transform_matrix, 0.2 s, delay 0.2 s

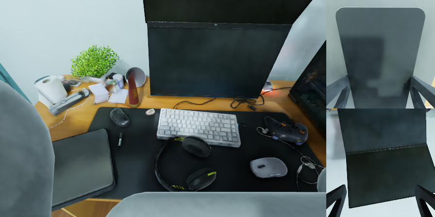R 243 -249 421, 92 14 -36, -10 99 13, 89. L 271 469 73, 1 0 -100, -35 94 0, 74. Base. Camera 64 59 533, 72 0 -70, 0 -100 0
right matrix: -0.377 -0.099 0.921 0.243 0.085 0.986 0.141 -0.249 -0.922 0.132 -0.364 0.421; gripper: 0.089
left matrix: -0.937 -0.350 0.006 0.271 -0.350 0.937 0.001 0.469 -0.006 -0.001 -1.000 0.073; gripper: 0.074
base: 0.000 0.000 0.000

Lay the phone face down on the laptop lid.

left matrix: -0.931 -0.365 0.000 0.267 -0.365 0.931 -0.001 0.477 0.000 -0.001 -1.000 0.065; gripper: 0.032
